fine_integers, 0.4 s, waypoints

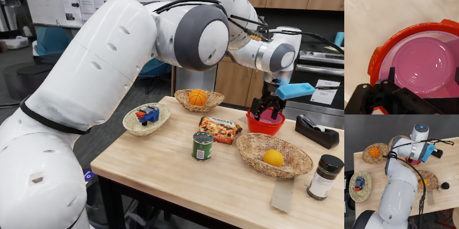R 707 -237 57, 0 0 -100, -82 58 0, 83. Camera -99 -320 482, 73 47 -49, 55 -84 2
70720,-23725,5724,14401,-27901,27,8296

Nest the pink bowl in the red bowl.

71005,-23836,4085,14391,-27885,-11,8813
